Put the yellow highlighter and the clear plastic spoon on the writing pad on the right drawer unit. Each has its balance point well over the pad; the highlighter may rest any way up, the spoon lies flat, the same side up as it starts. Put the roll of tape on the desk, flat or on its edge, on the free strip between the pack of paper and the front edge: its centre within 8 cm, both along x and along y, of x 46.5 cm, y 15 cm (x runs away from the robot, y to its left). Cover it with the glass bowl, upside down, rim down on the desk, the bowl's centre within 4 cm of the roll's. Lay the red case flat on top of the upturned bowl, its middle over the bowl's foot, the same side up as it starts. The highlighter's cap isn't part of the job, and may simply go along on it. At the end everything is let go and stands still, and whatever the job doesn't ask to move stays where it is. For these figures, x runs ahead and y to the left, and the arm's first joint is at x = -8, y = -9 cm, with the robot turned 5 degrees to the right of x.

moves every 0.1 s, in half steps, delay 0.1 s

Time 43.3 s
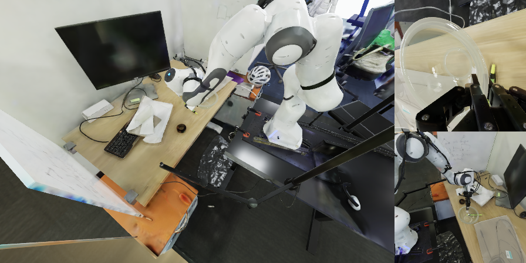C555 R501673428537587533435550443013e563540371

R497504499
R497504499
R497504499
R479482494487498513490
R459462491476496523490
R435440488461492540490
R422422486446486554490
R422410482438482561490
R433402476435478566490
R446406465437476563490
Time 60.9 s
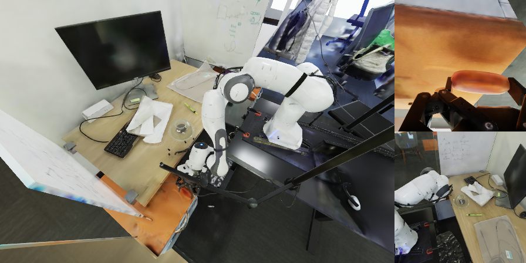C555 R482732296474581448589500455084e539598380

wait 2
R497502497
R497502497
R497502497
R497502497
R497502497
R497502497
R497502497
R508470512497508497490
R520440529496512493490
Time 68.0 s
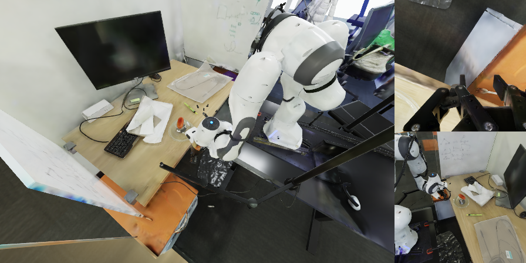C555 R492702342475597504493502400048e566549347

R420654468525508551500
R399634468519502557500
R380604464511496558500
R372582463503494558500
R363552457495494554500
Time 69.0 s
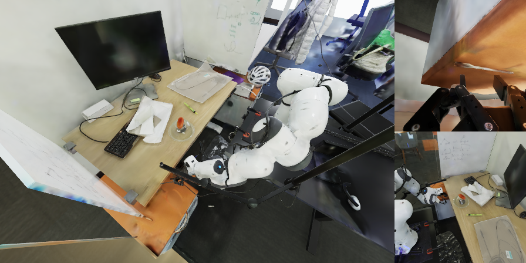C555 R459725324424565510493506400048e573608314

R484520508493506504500
R494520513494506500500
R501522515495504497500
R501522516495506497500
R501518515497504497500
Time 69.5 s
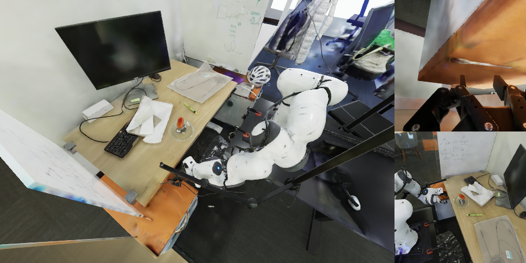C555 R456725323422562508492504400048e573613315

R497514511
R496508508
R495504504
hold
hold
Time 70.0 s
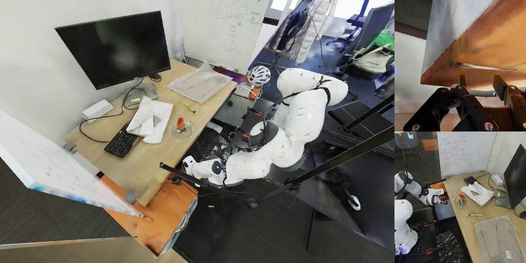C555 R456727325422562509491503400048e572615315

R503500497
R504500499
R504500499
R504500499
R504500499
R504498499
R504498499
R480514498497500499484
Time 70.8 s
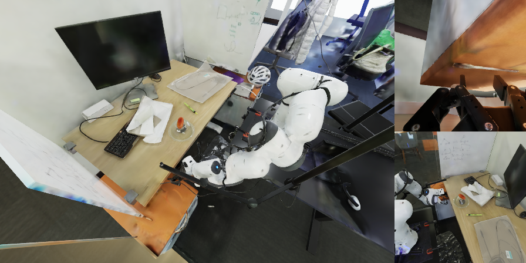C555 R455728325423563509491503400048e572615316

R455530498497500499484
R438536504496502499485
R429536513496502501495
R442536515
R458536512
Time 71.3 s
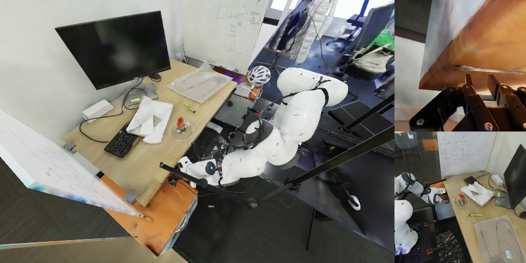C555 R449731326425565509489501401031e569618319

R472532505
R481528500497500505500
R484518501497500505500
R486512503497500505500
R488508502
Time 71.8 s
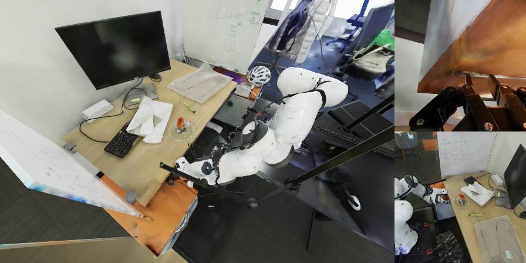C555 R445735326424565509489501401031e568623322

R491506503
R491506505
R491506505
R494506506
R497506503
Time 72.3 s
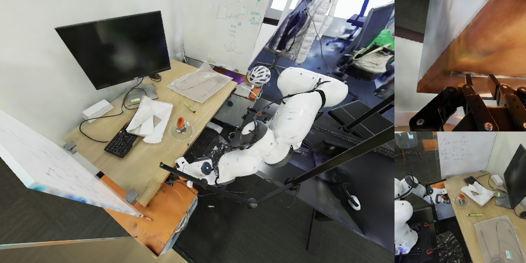C555 R444735326424564509489500401031e568624323

R499506503
R503506501
R503506501
R504506501
R504506501
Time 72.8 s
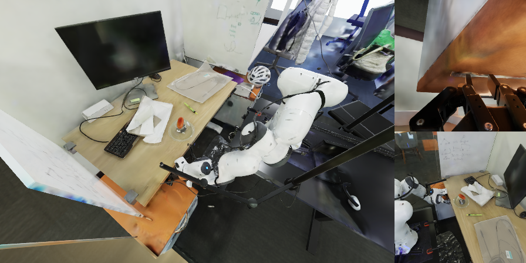C555 R444735327423563509489500401031e568626323

R504506501
R504506501
R504506501
R504504501
R504504501
R508496493
R512488485497502499500
R523496486500502494500
R533504485501502489500
R539504478501500489500
R547502472499500490500
R546502472501500491500
R542502475501500491500
R537502484501500491500
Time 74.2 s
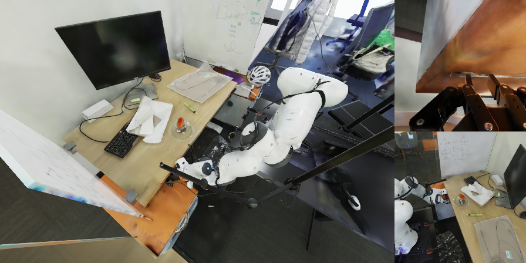C555 R445735325423563508489499401031e568625322

R532502489501502491500
R531502492501502491500
R531502492501502491500
R527502493502502493500
R525502498502500493500
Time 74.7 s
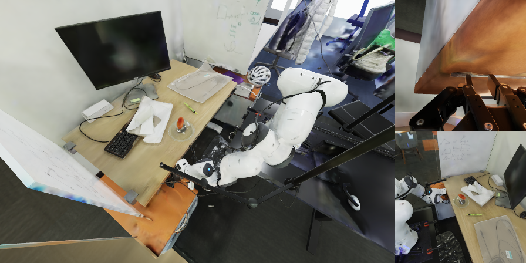C555 R446735323423564507489498401031e569624321

R522502501502500493500
R518502503503500495500
R514502504504500494500
R512502504504500494500
R510502505
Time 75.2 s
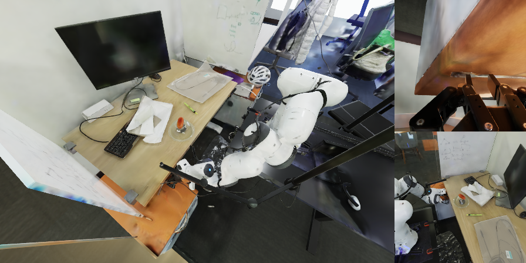C555 R448735322424565507489498401031e570623320

R508502506
R508502506
R506502504
R506502504
R504502505
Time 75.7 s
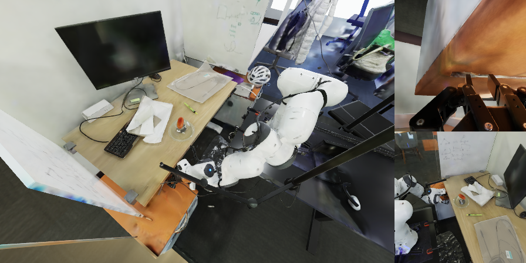C555 R449735322425565508489499401031e570622320

R504502505
R502502506
R501502504
R501502504
hold
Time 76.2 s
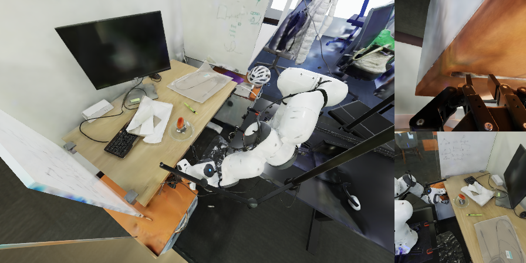C555 R449735322426566508489500401031e570621320

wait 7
R508500497499496503500
R516498492499492504500
R529500486499490504500
R536504482499492503500
R540502476498494501500
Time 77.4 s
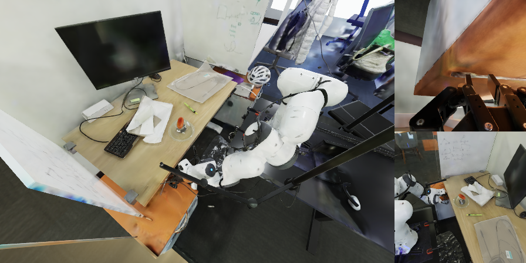C555 R452735322425566507491501400031e570620319

R543502471
R546502466
R547502465
R546502466
R546504466496498501500
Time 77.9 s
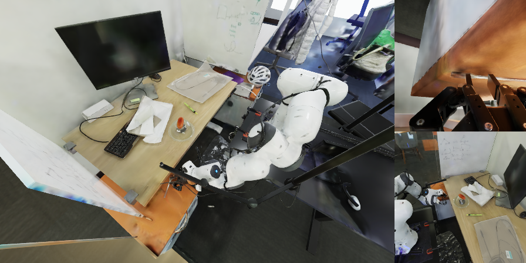C555 R458735318426567506494502400031e573617316

R531500473
R517494482495500504500
R499470485493502504500
R487448487492502507500
R488448496492492496511
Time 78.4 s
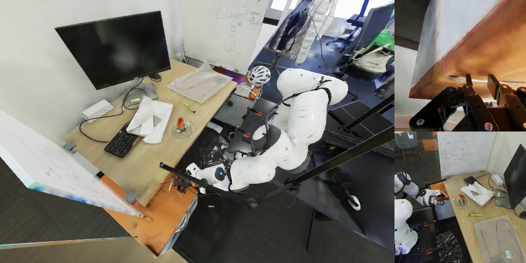C555 R464735315427568505494501400031e574615314

R485446505494482487511
R479450520495472478526
R475452534496468474518
R471454533497462478525
R469456527499456484516
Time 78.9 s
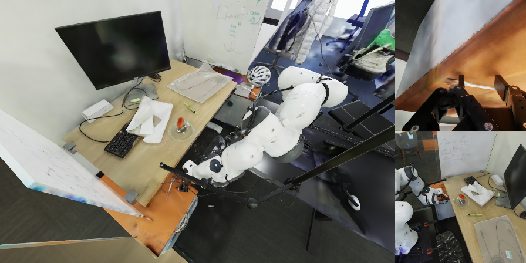C555 R467735315440579495511501401056e562602323

R473468522500454487515
R480482522501456489508
R479486520501472496506
R474486517501486502500
R472486511499496504500
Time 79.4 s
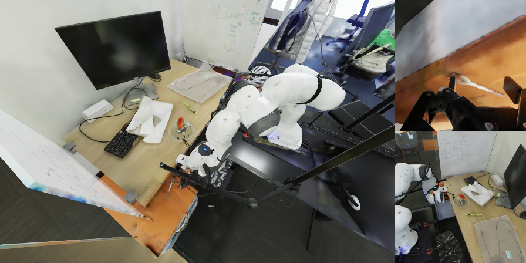C555 R467734317453586480537499407076e548592342

R475488506
R473488509
R469486515500502506500
R468486519500502506500
R474490517
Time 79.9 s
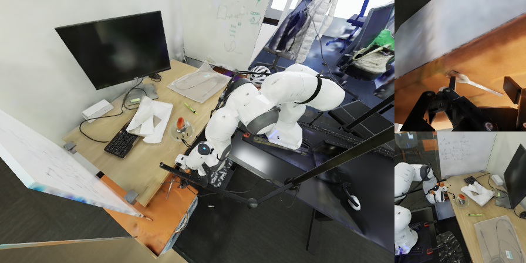C555 R466733317453586479539499408075e547592344

R485496511
R493500504
hold
R501502496
R501502496
R501502496
R501502496
R501502496
R499502496
hold
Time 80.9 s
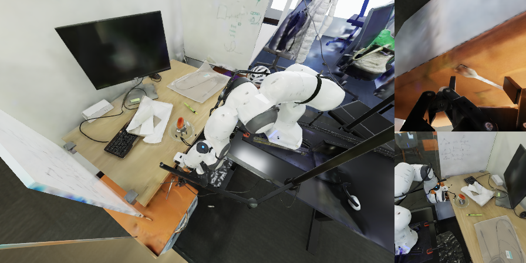C555 R464732319452585480538500407075e547592345

hold
hold
hold
hold
hold
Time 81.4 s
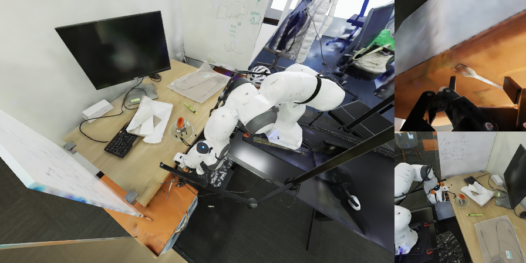C555 R464732318451585479538499408075e547592345

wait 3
R506508485499498503500
R511518469499494504500
R491516486499492509500
R469512508497492511500
R459514516497496509500
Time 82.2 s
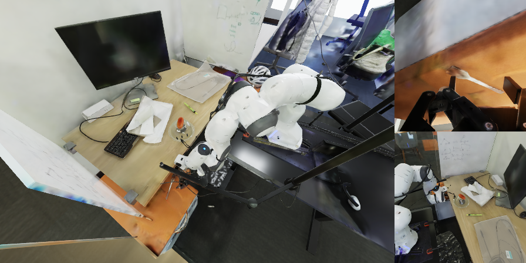C555 R464733316450584477542500409075e547595343

R456520515498498507500
R466522505
R474520498498498501500
R484516497e487518532
R489510497e487508530
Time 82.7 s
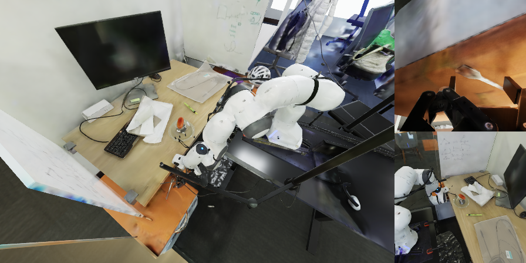C555 R459736317447582476543501410075e546600346

R492506501
R491504505
R493504504
R495506504
R497504503
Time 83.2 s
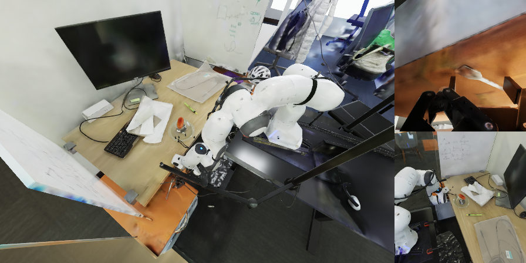C555 R458737317447581475543500410075e545601348

R497504505
R498504507
R500500500500500500500
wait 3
R497500499501504497500
R495498497503508495500
R494502496504510492500
R494504496505510490500
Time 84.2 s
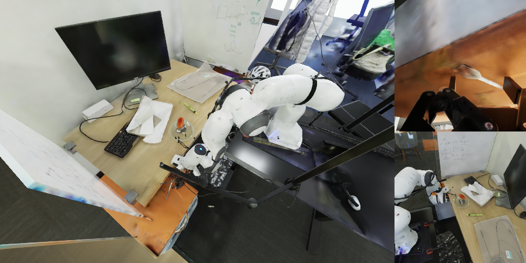C555 R457737316448582475542499409075e545601349

R495502497504508492500
R498500501503506495500
R499498503501504497500
hold
hold
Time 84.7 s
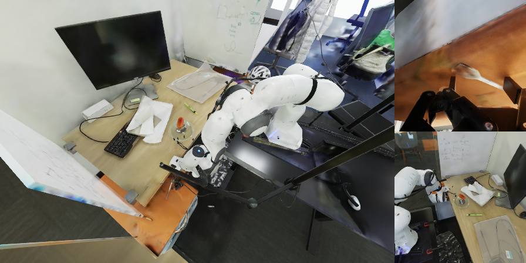C555 R457737315449583478540500408075e545601348

hold
hold
hold
hold
hold
